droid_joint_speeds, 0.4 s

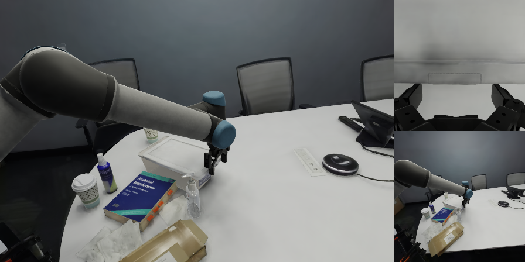R joints -202 -33 66 -123 -90 -108, 779 -172 116, 0 0 -100, 100 -6 0, 85. Camera 134 -552 670, 72 52 -46, 54 -83 -9

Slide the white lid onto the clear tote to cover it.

[0.05, 0.00, 0.00, 0.00, 0.00, 0.05, 0.00]
